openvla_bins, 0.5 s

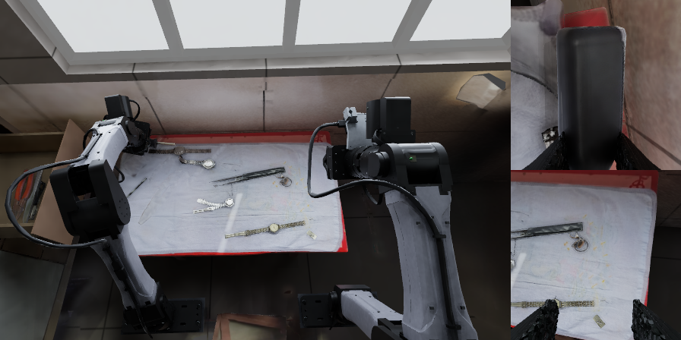R 180 -19 617, -17 -4 99, 99 -4 16, 49. L -369 -98 927, -10 0 100, 19 -98 2, 31. Camera 821, -2 -45 -89

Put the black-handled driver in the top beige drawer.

128 128 128 128 128 128 135 128 128 128 128 128 128 54
